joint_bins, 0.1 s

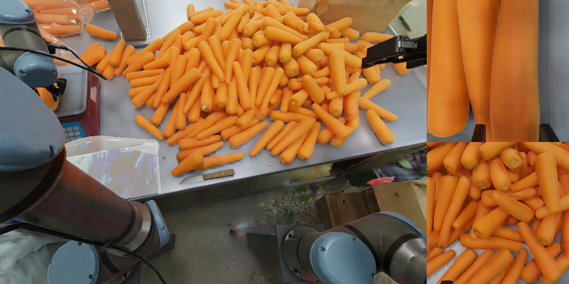R joints -74 -55 -110 -78 82 15, 378 -369 428, 48 -2 -88, -3 -100 1, 87. L joints -60 -103 -108 -51 113 22, 505 557 161, -6 40 -92, 16 -90 -40, 44. Camera 72 -5 747, 40 -2 -92, -2 -100 1

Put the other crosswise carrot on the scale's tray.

128 128 128 128 128 128 254 128 129 129 126 128 128 146
